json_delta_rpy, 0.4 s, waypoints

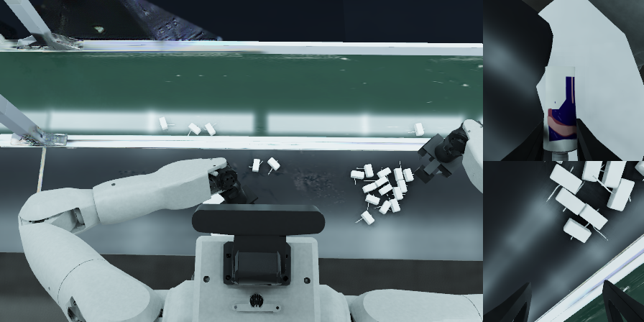R 446 -511 128, -4 3 -100, 72 69 0, 60. L 277 21 79, -39 -32 -86, -62 78 -1, 26. Camera 43 16 1327, 31 2 -95, 3 -100 -1

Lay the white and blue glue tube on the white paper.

{"right": {"position": {"x": -0.2, "y": -0.2, "z": 0.8}, "rotation": {"roll": 0.1, "pitch": -0.3, "yaw": 0.2}, "grip": 0.68}, "left": {"position": {"x": -25.4, "y": 43.2, "z": -46.0}, "rotation": {"roll": 0.6, "pitch": 0.2, "yaw": 2.7}, "grip": 0.00}}
